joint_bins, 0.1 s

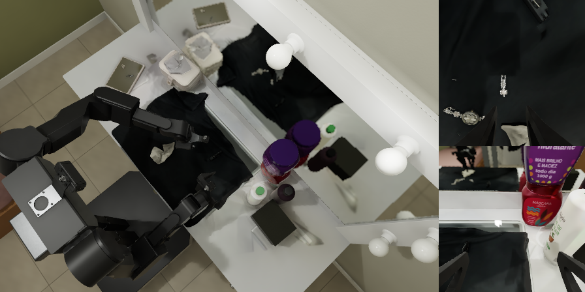R joints 2 5 -2 -113 -5 0 43, 440 -236 169, 93 -2 -36, -1 -100 2, 99. L joints 54 -15 -79 76 59 10 -77, 460 8 66, 5 -10 -99, -76 -65 3, 32. Camera 301 -384 1367, 19 22 -96, 75 -66 0

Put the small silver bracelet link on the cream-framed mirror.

128 128 128 128 128 128 128 252 128 128 127 127 129 128 129 83
